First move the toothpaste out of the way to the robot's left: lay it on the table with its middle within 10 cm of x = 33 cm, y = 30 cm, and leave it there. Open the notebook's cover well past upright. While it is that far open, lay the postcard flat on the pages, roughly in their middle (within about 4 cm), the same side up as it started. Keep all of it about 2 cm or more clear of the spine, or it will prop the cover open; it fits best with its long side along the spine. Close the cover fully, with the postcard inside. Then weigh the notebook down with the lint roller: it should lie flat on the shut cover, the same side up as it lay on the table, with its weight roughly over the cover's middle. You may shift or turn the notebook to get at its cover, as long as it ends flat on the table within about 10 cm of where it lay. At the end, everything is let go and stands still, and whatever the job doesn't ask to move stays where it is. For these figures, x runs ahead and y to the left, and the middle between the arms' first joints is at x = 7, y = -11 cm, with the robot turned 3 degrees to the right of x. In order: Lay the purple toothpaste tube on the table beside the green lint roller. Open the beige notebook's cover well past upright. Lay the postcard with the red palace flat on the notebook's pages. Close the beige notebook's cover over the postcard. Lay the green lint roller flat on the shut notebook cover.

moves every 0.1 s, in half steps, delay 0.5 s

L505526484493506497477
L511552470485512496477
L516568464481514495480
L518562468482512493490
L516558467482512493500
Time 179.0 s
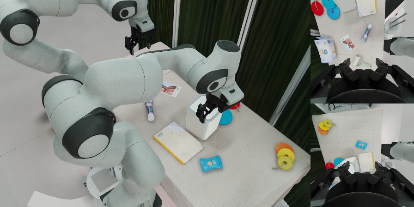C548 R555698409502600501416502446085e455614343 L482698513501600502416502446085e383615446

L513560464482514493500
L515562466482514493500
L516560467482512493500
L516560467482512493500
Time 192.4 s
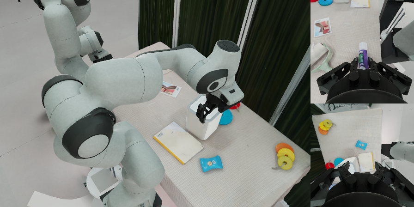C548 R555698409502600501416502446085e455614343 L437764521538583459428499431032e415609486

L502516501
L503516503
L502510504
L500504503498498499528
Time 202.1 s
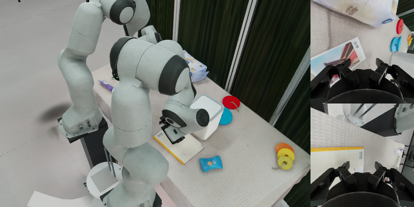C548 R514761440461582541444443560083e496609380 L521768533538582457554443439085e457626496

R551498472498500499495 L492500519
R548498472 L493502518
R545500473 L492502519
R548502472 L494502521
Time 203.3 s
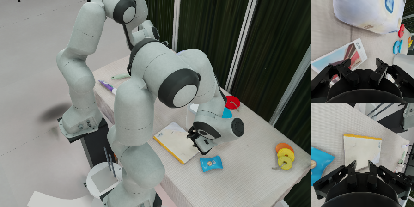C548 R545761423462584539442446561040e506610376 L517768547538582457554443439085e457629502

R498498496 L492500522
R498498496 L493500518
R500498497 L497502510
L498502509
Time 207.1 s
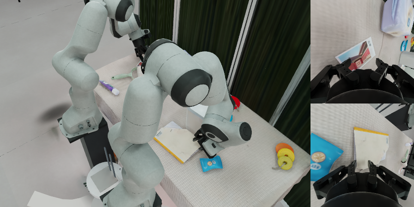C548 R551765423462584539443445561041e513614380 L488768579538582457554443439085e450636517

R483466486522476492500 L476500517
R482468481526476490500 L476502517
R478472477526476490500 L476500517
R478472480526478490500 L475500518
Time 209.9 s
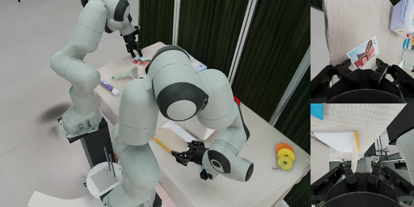C548 R524747405430543556436496423060e514612369 L473768590538582457554443439085e445640524

R488512490515486494500
R494508495508492496500
R495506496507494498500
R495506496511492496500
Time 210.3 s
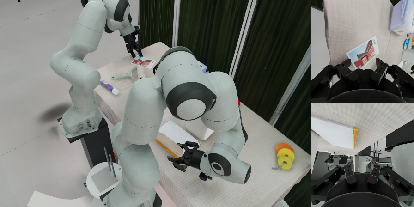C548 R518749401423539551451515414060e519615371 L473768590538582457554443439085e445640524

R491510495511488496500
R491512495511490496500
R493510497511492496500
R497506497505496497500
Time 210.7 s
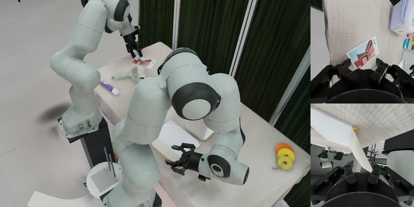C548 R516750400421537549457523413060e522616372 L473768590538582457554443439085e445640524

R501504498
hold
hold
hold
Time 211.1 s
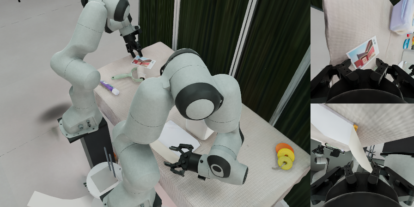C548 R514752399418536546464531412060e523617373 L473768590538582457554443439085e445640524

L500476500
L501450498
L527452486
L553476473
L550502474
L548502479
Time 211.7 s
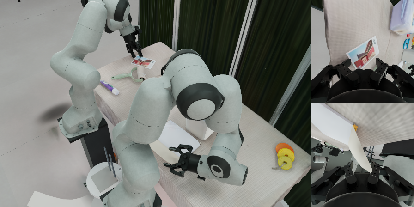C548 R514752398418536545466533412060e524617373 L473768589538582457554443439085e445640523

L548494479
L553496476
L559502475
L556500476
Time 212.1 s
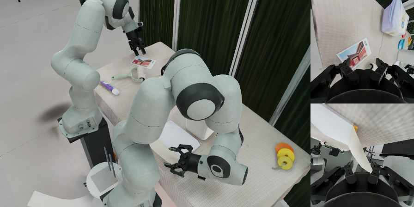C548 R514752398418536545466533412060e524617373 L480761585538582456554442439085e446635519

L550496479
L544512481
L537528483
L519532495
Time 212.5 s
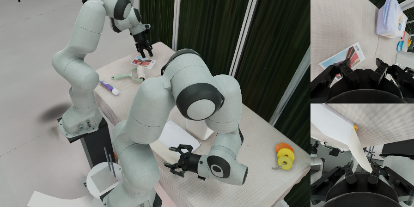C548 R514752398418536545466533412060e524617373 L492761579537582456554443439085e449634515

L506522505
L493510515
L490508515
L489510517
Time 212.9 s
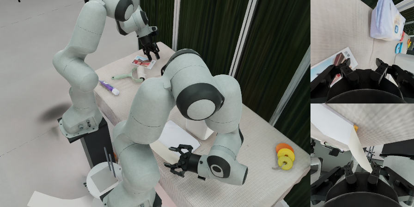C548 R514752398418536545466533412060e524617373 L502763574538582456554442439085e452634514

L484512523
L479508526
L477502525
L478500524
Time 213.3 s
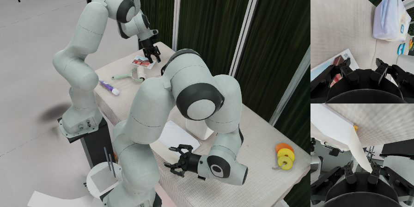C548 R514752398418536545466533412060e524617373 L502767575538582457554443439085e453637515

L478500524
L478504524
L478504524
L477502522
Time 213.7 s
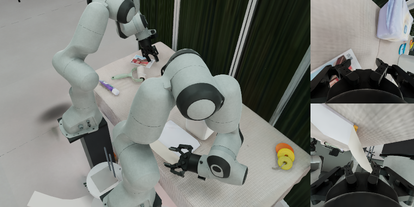C548 R514752398418536545466533412060e524617373 L498768579538582457555443439085e452638517

L475502524
L477502525
L478502524
L478502524
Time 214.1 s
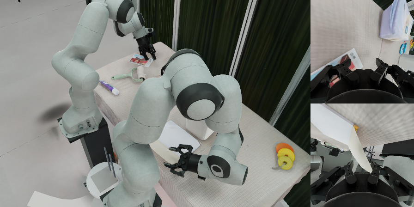C548 R514752398418536545466533412060e524617373 L494768583538582457554442439085e451639520

L477502522
L477502525
L477502525
L487502516
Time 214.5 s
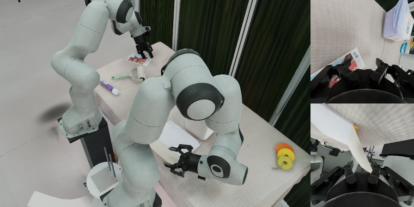C548 R514752398418536545466533412060e524617373 L490768587538582457554442439085e450641522

L487502513
L487502513
L483502517
L490502512
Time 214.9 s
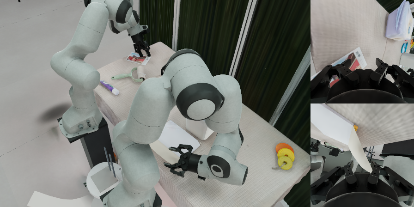C548 R514752398418536545466533412060e524617373 L485768592538582457554442439085e448642524

L492502509
L491502511
L486502514
L485502516
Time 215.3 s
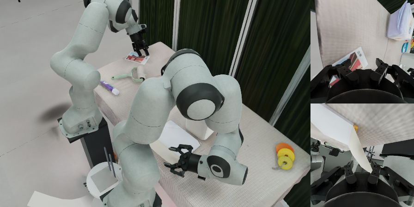C548 R514752398418536545466533412060e524617373 L483768594538582457554442439085e447644525

L491502511
L496502505
hold
hold
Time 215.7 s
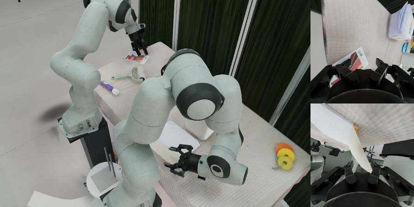C548 R514752398418536545466533412060e524617373 L481768595538582457554442439085e447644526

hold
hold
hold
hold
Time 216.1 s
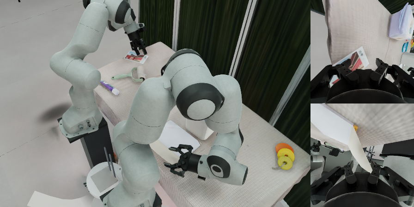C548 R514752398418536545466533412060e524617373 L480768596538582457554443439085e446645527

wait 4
L494500508
L487500513
L483500515
L483500512
L484500510
L484500510
L483498512
L484498513
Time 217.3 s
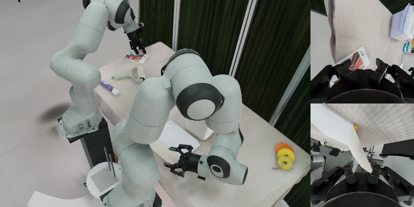C548 R514752398418536545466533412060e524617373 L478768598538582457555443439085e445646528

L491498508
hold
L496474499497496497461
L492446501495494496461
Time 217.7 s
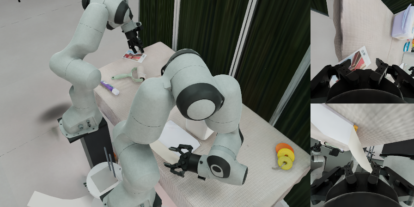C548 R514752398418536545466533412060e524617373 L474768601538582457555443439085e444647530

L467454512492484488464
L449482518487476481474
L438512522485472477483
L446508526486474476493
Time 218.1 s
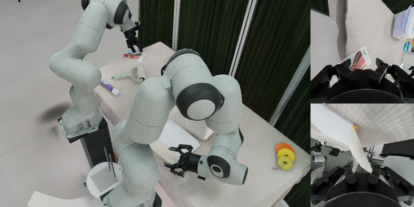C548 R514752398418536545466533412060e524617373 L473768602538582457555443439083e442648531

L479492516493486487500
L480494512493488489500
L480498512492484488500
L466500516491482485500
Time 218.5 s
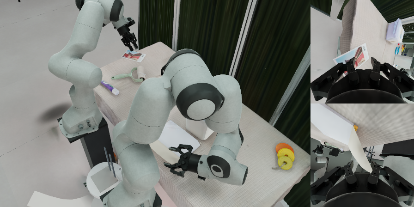C548 R514752398418536545466533412060e524617373 L462763606553573458557432454046e435647533

L476498511495490491500
L495494509497494495500
L498494509495492493500
L482498509496492492500
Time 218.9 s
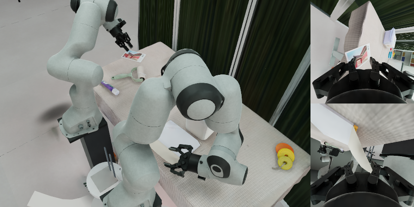C548 R514752398418536545466533412060e524617373 L457763609565565461555424465046e428651537

L479498506496494492500
L492494507497494495500
L497496507497494495500
L491496508497494495500
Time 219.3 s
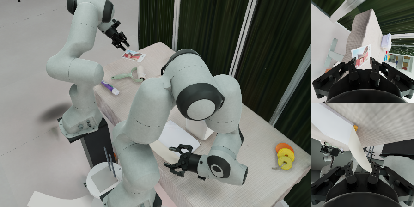C548 R514752398418536545466533412060e524617373 L453763611570561463554421471046e424653539

L491496505497494495500
L497496503
L504496501
L504496501
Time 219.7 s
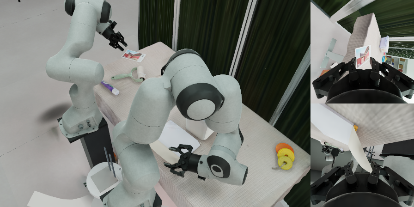C548 R514752398418536545466533412060e524617373 L449763612574557465552418476046e421655540

L502496501
L502496501
L502496501
L500496500
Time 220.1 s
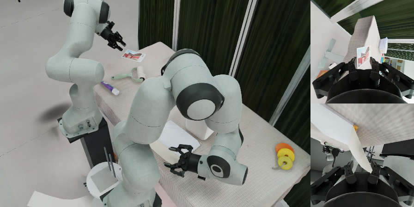C548 R514752398418536545466533412060e524617373 L447764613577555466550416479046e419656541

hold
hold
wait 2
L504520498
L507540498
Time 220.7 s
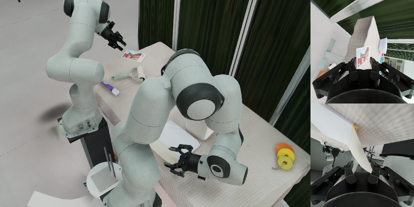C548 R514752398418536545466533412060e524617373 L448763613577555466550416479046e419657541

L514548496
L519538495
L525514495
L528504491
L530502488
L529500487
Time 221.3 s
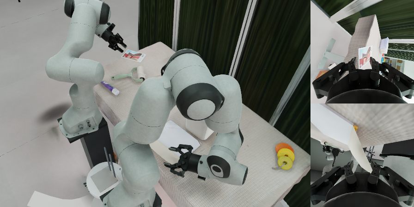C548 R514752398418536545466533412060e524617373 L449768612577554466550416479046e420658542

L516490493
L504480498
L496468502501498498460
L496464499500500500460
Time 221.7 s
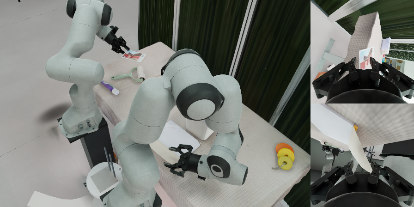C548 R514752398418536545466533412060e524617373 L454771610577554466550416479046e422659542

L500458497500500500460
L503454497499502502467
L509454492499502502476
L513458490500500503485
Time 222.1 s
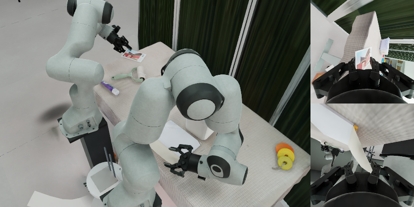C548 R514752398418536545466533412060e524617373 L457768609577554467550416479044e423656540

L514454486502500501495
L510454485
L520450470
L531448453
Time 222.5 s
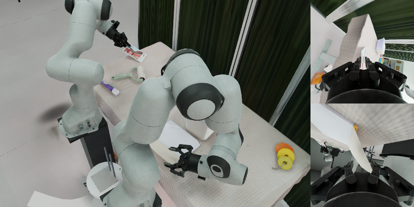C548 R514752398418536545466533412060e524617373 L457759609577554467550416479010e423650537

L525470463
L506494489
L492510504
L496508502
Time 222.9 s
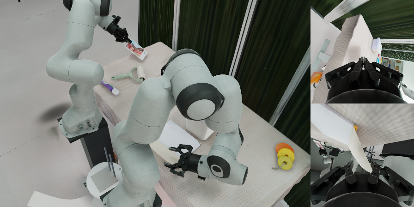C548 R514752398418536545466533412060e524617373 L461747606578554467549416479002e424641532

hold
hold
hold
hold
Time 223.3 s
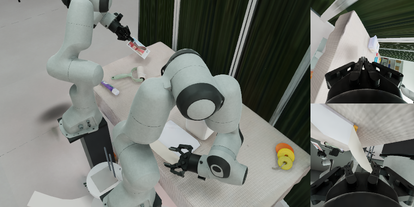C548 R514752398418536545466533412060e524617373 L464743601577554467550416479002e425635527

L513476462502508501499
L526450423503516505499
L531442414503516505499
L521458432505510504499
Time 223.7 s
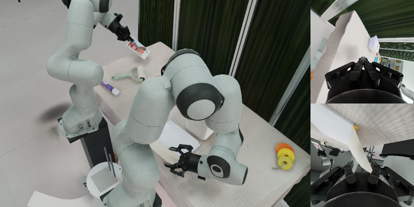C548 R514752398418536545466533412060e524617373 L464743601577554467550416478002e425634526

L513478443503510503499
L510486462503508503499
L516480459505508504499
L516484446503510503499
L521482430503512503499
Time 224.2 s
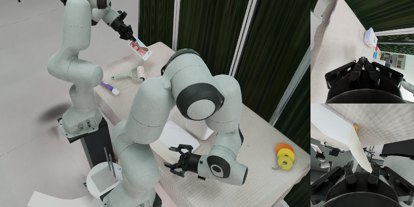C548 R514752398418536545466533412060e524617373 L469734588572557461549418472002e426626517

L515486456503506503499
L511494458505506504499
L514500445505510504499
L525496428505512504499
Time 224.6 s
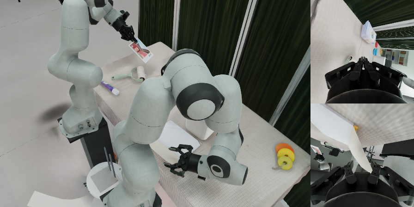C548 R514752398418536545466533412060e524617373 L472730578568559457548419467002e426620510

L517496454503506503499
L510502456503506503499
L511506445503510503499
L524504426503512503499
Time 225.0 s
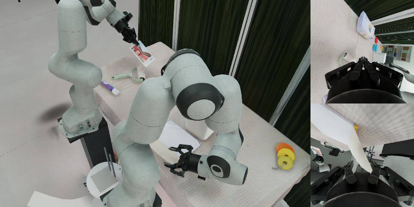C548 R514752398418536545466533412060e524617373 L475727567564561453548421462002e424616502

L517502454503506503499
L511502458503506503499
L514504445503510503499
L524504426505512504499
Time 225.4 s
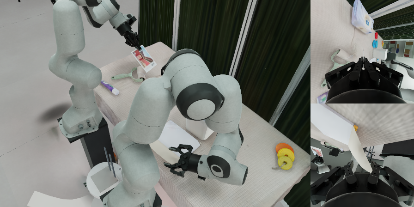C548 R514752398418536545466533412060e524617373 L479727554559563450546423456002e423612494

L514504454503506503499
L511502458503506503499
L514504447503510503499
L524504426505512504499
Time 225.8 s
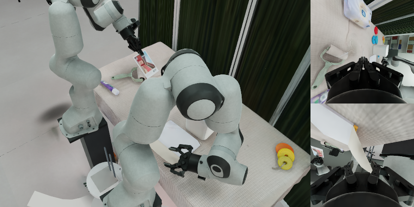C548 R514752398418536545466533412060e524617373 L483728544555565447544424453002e422610489

L515502453503506503499
L511502458503506503499
L514502447503510503499
L524504426505512504499
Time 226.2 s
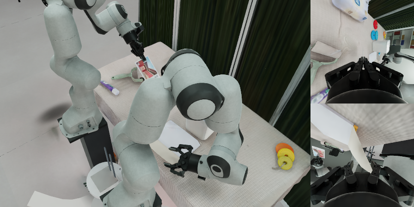C548 R514752398418536545466533412060e524617373 L487728531549567444541426447002e420608482

L515502453503506503499
L513504459502506501499
L516504449502510501499
L524504426503512503499
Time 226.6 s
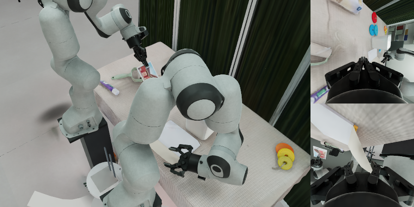C548 R514752398418536545466533412060e524617373 L490729519543569442539428443002e418607476

L518500453504504501499
L514502457504504501499
L516504446503508503499
L524506426503512503499
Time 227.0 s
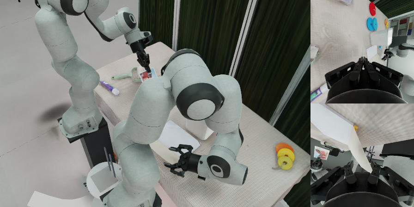C548 R514752398418536545466533412060e524617373 L493730508538571440536429439002e416606472

L517502454503506500499
L514502460502504501499
L519504448503504503499
L528506427503506503499
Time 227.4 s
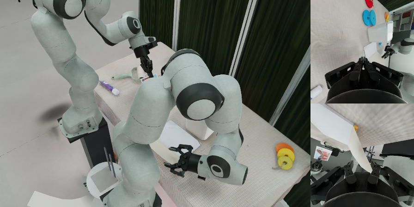C548 R514752398418536545466533412060e524617373 L497730497533573440533432435002e415606467

L519504454
L519506461502498501499
L525508451502494501499
L532512428
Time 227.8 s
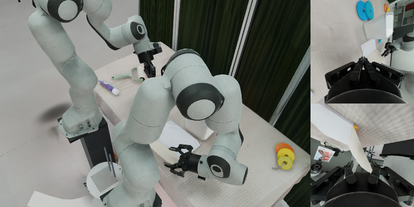C548 R514752398418536545466533412060e524617373 L501731485528574439531433432002e414606464

L521508455
L522508466503490500499
L531512456502484501499
L537518432502486501499
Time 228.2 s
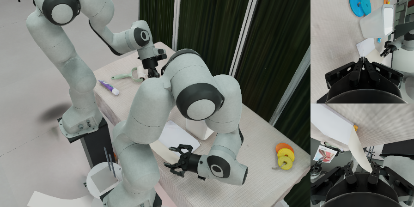C548 R514752398418536545466533412060e524617373 L506732475527576440532434431002e414606462

L525514456500490500499
L528512469501486498499
L534514458501480498499
L540518438500480500499
